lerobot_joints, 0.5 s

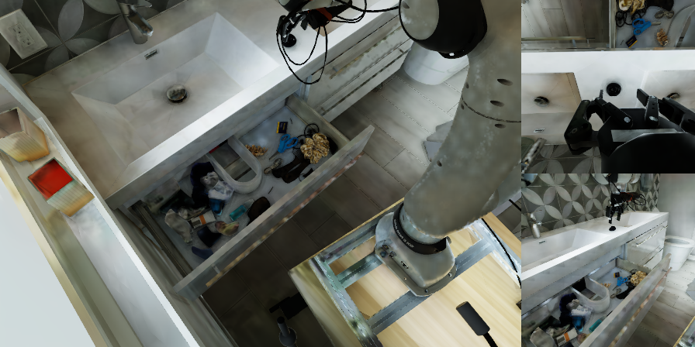R joints 1 19 -7 -114 9 144 -22, 655 -53 62, 19 2 -98, -18 98 -2, 78. Camera -33 451 789, 39 -22 -89, -49 -87 0
{"j1.pos": 1.1, "j2.pos": 19.3, "j3.pos": -6.5, "j4.pos": -113.5, "j5.pos": 9.4, "j6.pos": 143.9, "j7.pos": -21.9, "grip.pos": 89}

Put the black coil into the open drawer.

{"j1.pos": -0.5, "j2.pos": 22.6, "j3.pos": -5.4, "j4.pos": -109.3, "j5.pos": 11.6, "j6.pos": 143.4, "j7.pos": -24.3, "grip.pos": 89}
